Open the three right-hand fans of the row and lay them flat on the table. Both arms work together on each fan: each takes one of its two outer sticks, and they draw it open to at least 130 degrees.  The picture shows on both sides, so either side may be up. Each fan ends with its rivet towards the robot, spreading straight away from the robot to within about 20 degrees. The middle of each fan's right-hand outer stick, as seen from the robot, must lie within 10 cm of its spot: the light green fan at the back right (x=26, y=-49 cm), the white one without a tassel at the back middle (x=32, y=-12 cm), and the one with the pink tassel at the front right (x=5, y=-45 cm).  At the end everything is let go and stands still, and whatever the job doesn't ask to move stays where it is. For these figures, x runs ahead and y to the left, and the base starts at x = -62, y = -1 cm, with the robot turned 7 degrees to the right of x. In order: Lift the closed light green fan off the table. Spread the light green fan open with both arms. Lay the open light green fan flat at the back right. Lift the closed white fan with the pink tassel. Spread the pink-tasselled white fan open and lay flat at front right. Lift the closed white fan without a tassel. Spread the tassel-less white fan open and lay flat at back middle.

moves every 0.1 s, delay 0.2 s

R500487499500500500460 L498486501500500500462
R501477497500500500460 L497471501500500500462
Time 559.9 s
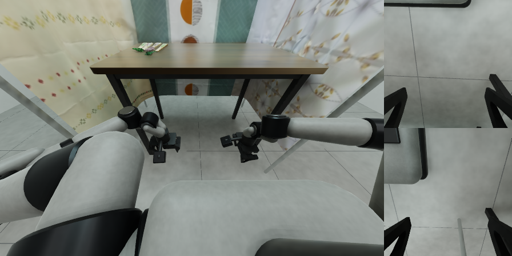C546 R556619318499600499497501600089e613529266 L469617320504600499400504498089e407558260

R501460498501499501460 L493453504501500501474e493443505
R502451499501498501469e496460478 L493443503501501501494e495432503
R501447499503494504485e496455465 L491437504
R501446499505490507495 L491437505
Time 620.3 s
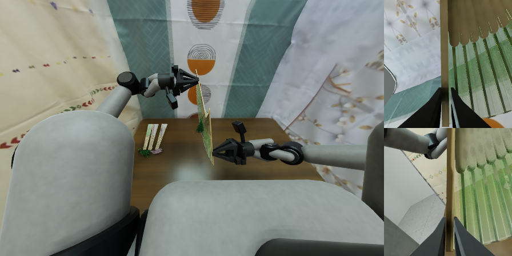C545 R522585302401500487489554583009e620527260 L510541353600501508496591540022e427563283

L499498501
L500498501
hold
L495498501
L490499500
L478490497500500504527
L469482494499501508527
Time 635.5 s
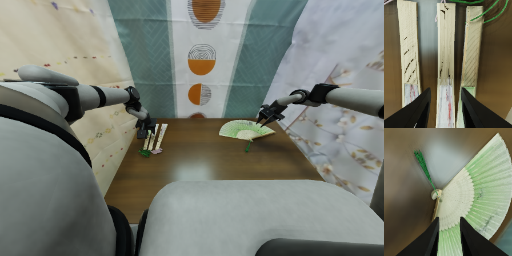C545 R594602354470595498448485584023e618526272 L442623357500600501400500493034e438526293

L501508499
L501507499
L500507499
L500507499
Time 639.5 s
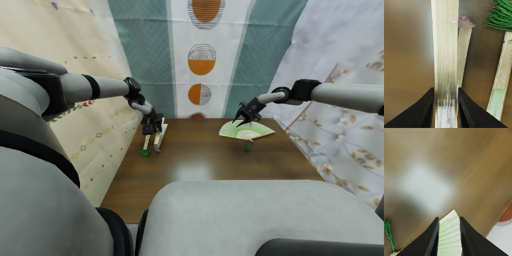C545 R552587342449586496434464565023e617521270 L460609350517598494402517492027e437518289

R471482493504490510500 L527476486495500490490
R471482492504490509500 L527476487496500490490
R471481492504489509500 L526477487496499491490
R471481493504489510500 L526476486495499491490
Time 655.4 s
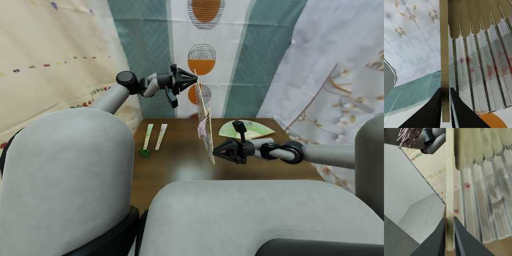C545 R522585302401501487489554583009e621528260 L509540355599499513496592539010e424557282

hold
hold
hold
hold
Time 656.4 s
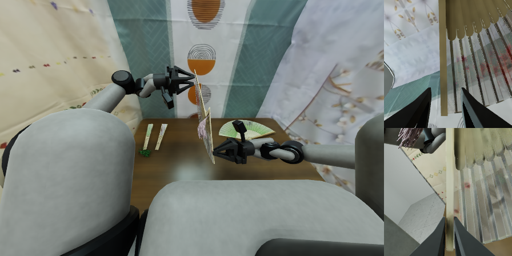C545 R522585302401501487489554583009e621528260 L502538353599505512491592538048e421552279

L470477498501499509500
L489487501501499503500
hold
hold
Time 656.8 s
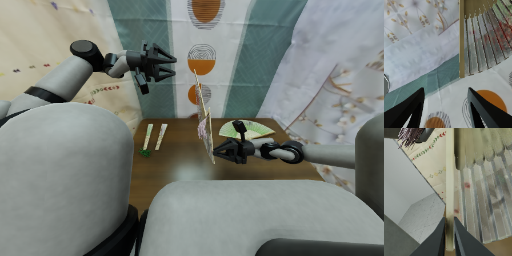C545 R522585302401501487489554583009e621528260 L490529352598517514479589540049e418541277

L499497500
L500497500
L500498500
L499498501
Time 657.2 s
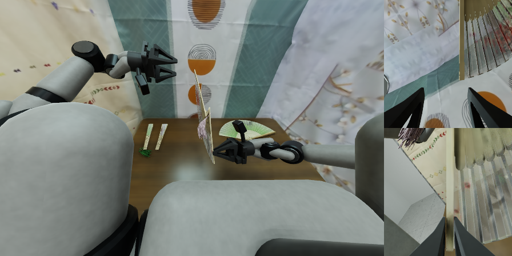C545 R522585302401501487489554583009e621528260 L491530352598517513480590539049e418542277

L499498501
hold
hold
hold
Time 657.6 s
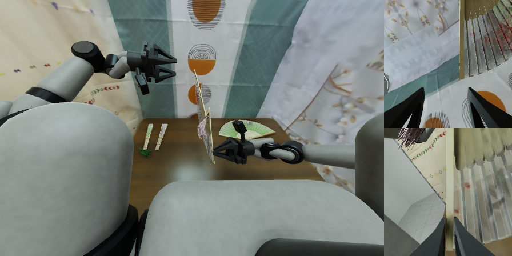C545 R522585302401501487489554583009e621528259 L490530352598516513480590539049e418542277

R511503494501500499491
R522507488501499498491
R532510487503498494491
R536510490504497491491
R538510491505497490491
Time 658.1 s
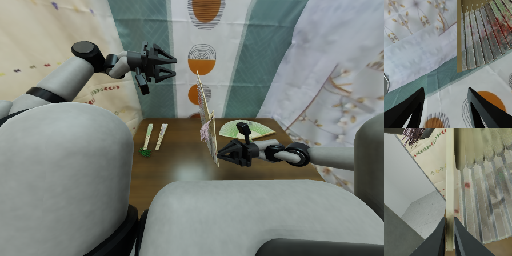C545 R529587299401504485489553584009e621525256 L490530352598516513480590539049e418542277

R526505494504498493491
R526505494504497493491
R530505492505496491491
R539507493506496489491
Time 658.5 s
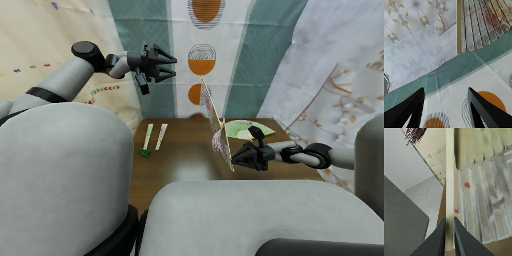C545 R539590296403515482492550586009e621519251 L490530352598516513480590539049e418542277

R528503496504498492491
R527503495504497492491
R531503493506496490491
R538504493507495489491
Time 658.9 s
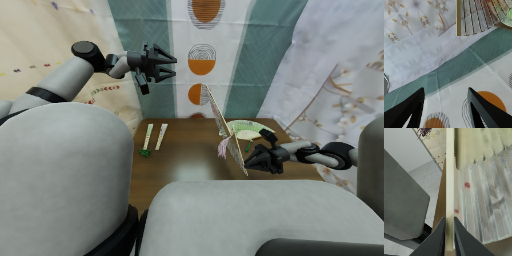C545 R552593292407528478493546588009e620513245 L490529352598516513480590539049e418542277

R528502497505497492491
R527501497505497492491
R532501495506496490491
R539501494507495488491
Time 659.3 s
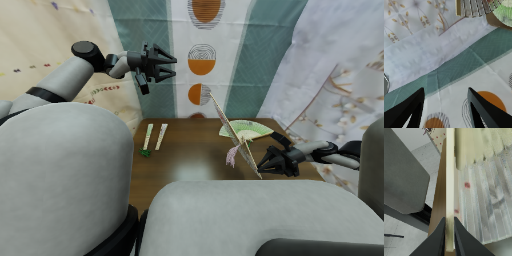C545 R563595290411539476494542591009e618509242 L490529352598516513480590539049e418542277

R528500497505497492491
R526499497504497492491
R531499494505495490491
R540499494507495487491
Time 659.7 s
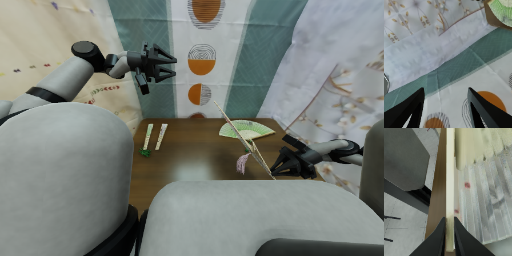C545 R574596287418551475495537593009e616505238 L490529352598516513480590539049e418542277

R540500494507495487491
R539502494507494487491
R535502495507495488491
R535502495507495488491
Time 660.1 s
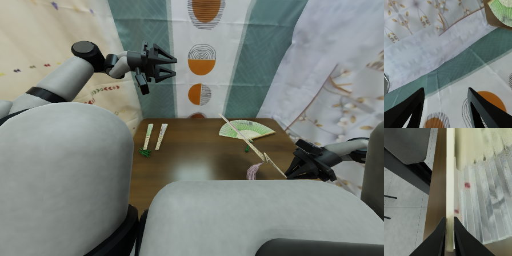C545 R590598283431567473492530595009e614502234 L490529352598516513480590539049e418542277

R537502495508495487491
R532501497507496488491
R532501496507495487491
R534501495508494486491
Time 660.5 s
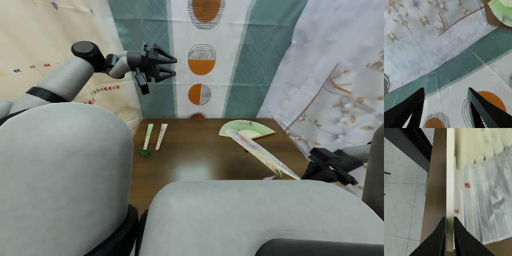C545 R603600280445580475491524597009e613500231 L490529352598516513480590539049e418542277

R530500496506496489491
R529499494506496488491
R533500492508494486491
R525498494507496489491
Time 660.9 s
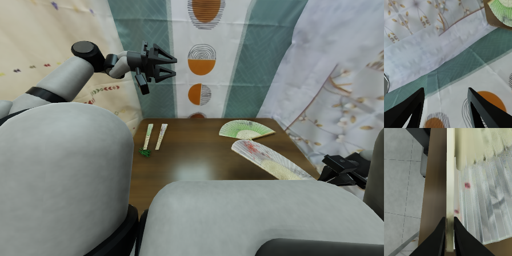C545 R615601278461590479487518598009e611498228 L490529352598516513480590539049e418542277

R524500492506496489491
R531501490507494485491
R522499492505496490491
R520498492506496490491
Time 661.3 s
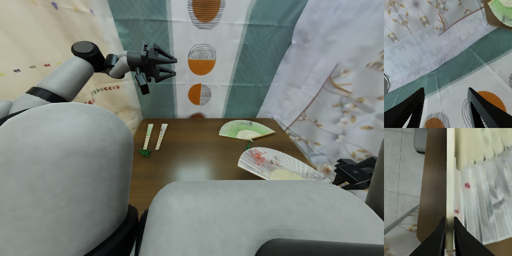C545 R627602275480597486482511598009e608497224 L490529352598516513480590539049e418542277

R525500490508494486491
R525512493507494486491
R519523505506496488491
R502526521503496495491
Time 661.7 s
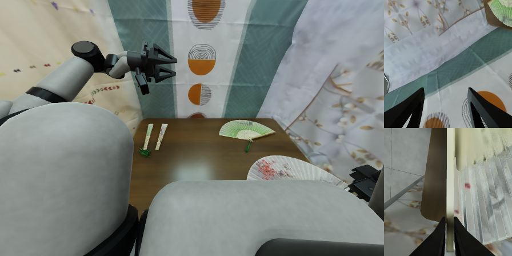C545 R635603271495600492478506597009e606496220 L491529352598516513480590539049e418542277

R490522528501497500491
R485520533501498502491
R490513523
R493515521500496503491
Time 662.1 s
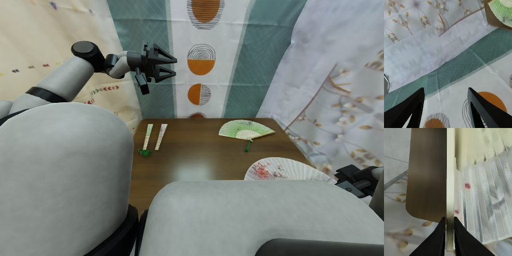C545 R635613279501600496473504596009e610500226 L490529352598516513480590539049e418542277

R494520523499494505491
R490526529499492507491
R488519521500494506491
R491516515500496504491
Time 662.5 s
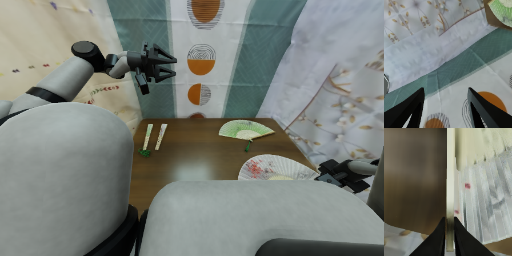C545 R633619286498600495468504595009e615504234 L490529352598516513480590539049e418542277

R494515513500496504491
R495514513500497503491
R494512509500498502491
R498507505
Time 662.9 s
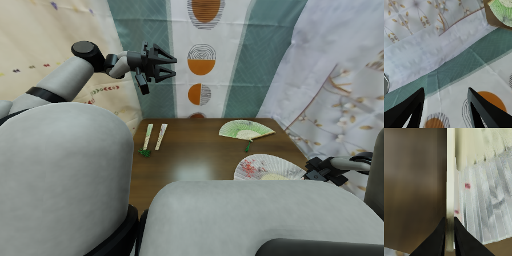C545 R630627292492600494462503592009e618510242 L490529352598516513480590539049e418542277

R500503505
R501500505501500500515
R502499504501500500515
R502499503501500500514
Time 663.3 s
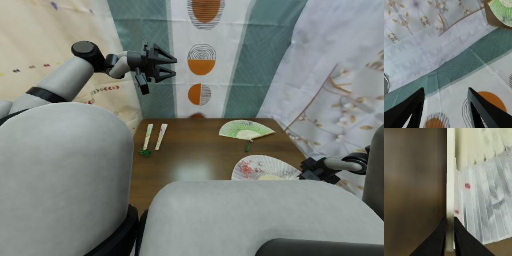C545 R629629293491599493461503592010e619512245 L490529352598516513480590539049e418542277

R501499503
R501499503
R501499502
hold
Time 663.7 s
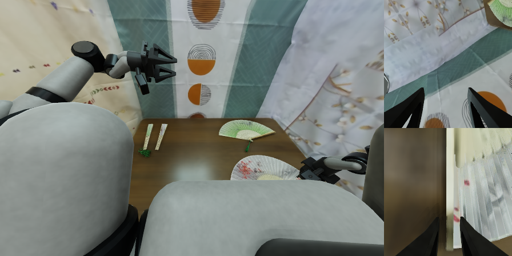C545 R629629294491599494461502592024e619512245 L490529352598516513480590539049e418542277

R500493501
R499486501
R491478503
R483472507
R471470512501498502500
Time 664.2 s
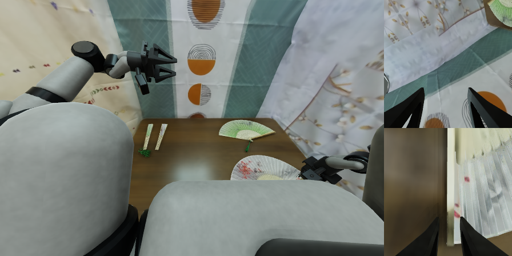C545 R629626293492599493462503592024e618510243 L490529352598516513480590539049e418542277

R466470514502496503500
R463470515503493506500
R462470516504491509500
R462470514504490510500
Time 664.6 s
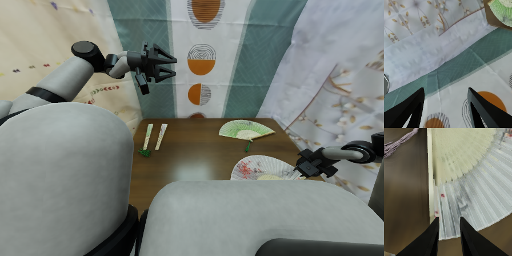C545 R615615298486599495456499590024e617506238 L490529352598516513480590539049e418542277

R461470514504490510500
R465473512503491508500
R470477511503493507500
R482487505501496504500
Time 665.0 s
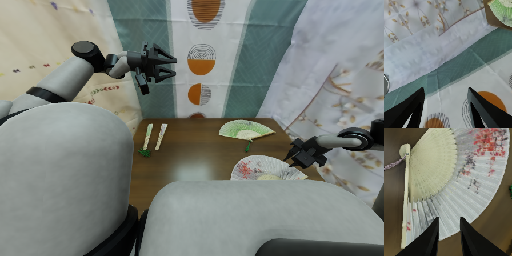C545 R601605304474597497446488583024e616505237 L490529352598516513480590539049e418542277

R492494502
R498497500
R498497500
R498497500
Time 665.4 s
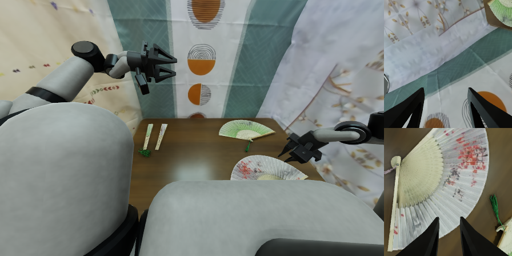C545 R597602305471596497444486582024e616505237 L490529352598516513480590539049e418542277

R498497500
R498498500
hold
hold
hold
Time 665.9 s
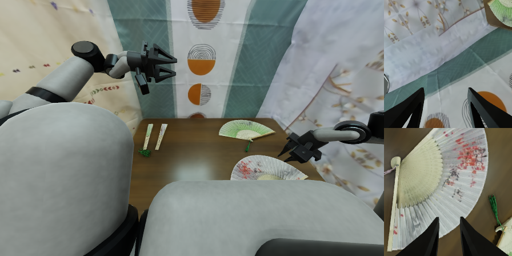C545 R597602305471596497444485581024e616504236 L491529352598516513480590539049e418541277

L501501501e500499501
L503507505498499502500e502498502
L505517510496498504500e504497505
L507526515494497507500e505495507
L509535519493496509500e507494510
L510543519492496512500e509492511
L510551517492496515500e510491512
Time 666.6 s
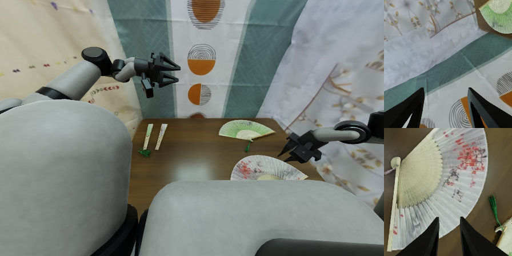C545 R597602305471596497444485581024e616504236 L493540357596525514472591530049e420540280

L509558515491496518500e512489512
L505564511491497520500e513487513
L500568506491498523500e514485512
L492569501493498527500e515484511
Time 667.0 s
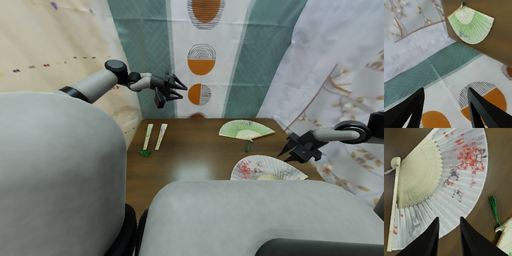C545 R597602305471596497444485581024e616504236 L497565361586549512449585515049e425536285

L482568498494499529500e515483510
L471564495495499530500e515483509
L461559494496499531500e515483508
L454549493498501531500e515483506
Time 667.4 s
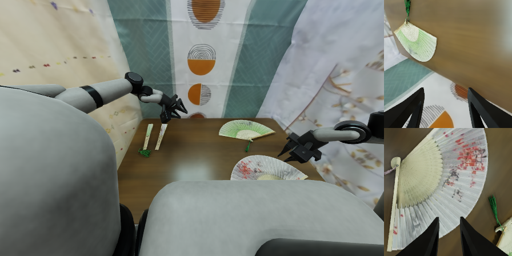C545 R597602305471596497444485581024e616504236 L490596359560580505420560504049e430531289

L448539496499501530500e514483506
L446528498500501528500e513485504
L449518499501501524500e511487503
L456510501501502520500e509488502
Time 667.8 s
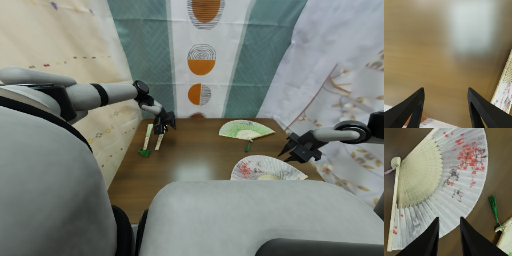C545 R597602305471596497444485581024e616504236 L470614354523597499403523503049e435525291

L465505502501501516500e507491502
L479501502501501510500e504494501
L492500502501501504500e502497500
L497499503
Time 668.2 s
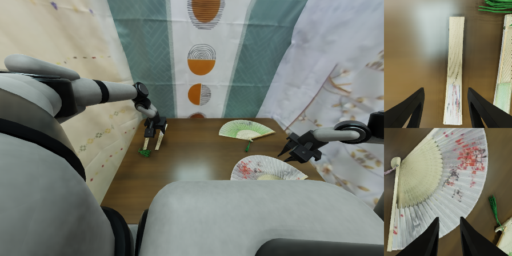C545 R597602305471596497444485581024e616504236 L456618354501600499400501505049e438522292

L498500502
hold
hold
hold
hold
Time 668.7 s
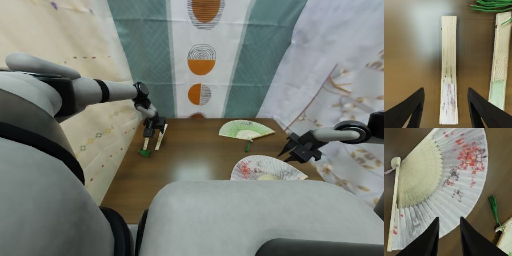C545 R597602305471596497444485581024e616504236 L455618354500600499400500506049e439522292

hold
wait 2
R486499505 L500510503500499500493
R472499510 L500520507500499500493
R462499513 L501529507500500499495
